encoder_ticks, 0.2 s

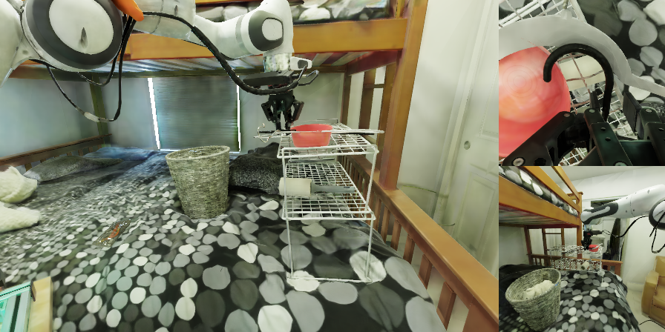R joints 2 36 4 -58 -4 102 -10, 763 60 388, 11 -2 -99, -27 96 -5, 30. Camera 226 -487 511, 57 77 -30, 80 -60 -1
2074,2462,2098,1390,2000,3205,1934,30

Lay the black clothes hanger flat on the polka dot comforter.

2086,2471,2088,1402,1980,3203,1951,30
